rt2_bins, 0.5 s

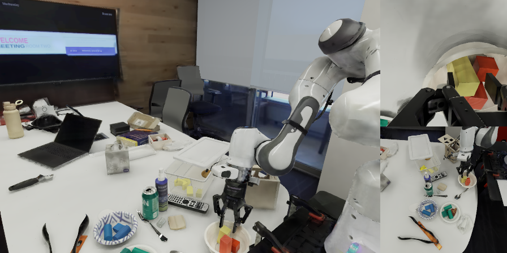R 341 59 70, -12 31 -94, -95 -30 2, 44. Camera -38 571 649, 71 -62 -33, -65 -76 2

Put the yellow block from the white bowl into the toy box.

0 128 128 128 128 127 128 125
